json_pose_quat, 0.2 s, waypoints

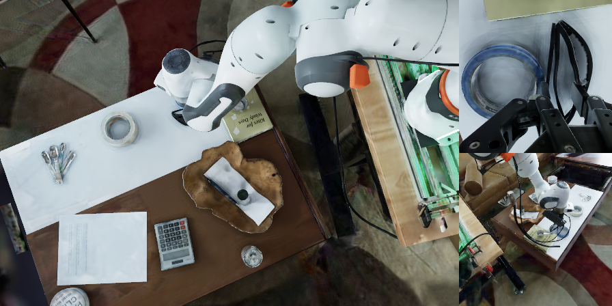R 586 -223 43, -1 5 -100, -6 100 5, 31. Camera 548 186 1271, -4 -20 -98, -98 21 0
{"arm": {"position": [0.586, -0.223, 0.043], "rotation": [0.005, 0.031, -0.999, -0.024], "gripper": 0.031}}

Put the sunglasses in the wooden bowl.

{"arm": {"position": [0.587, -0.226, 0.073], "rotation": [0.003, 0.030, -0.999, -0.019], "gripper": 0.000}}
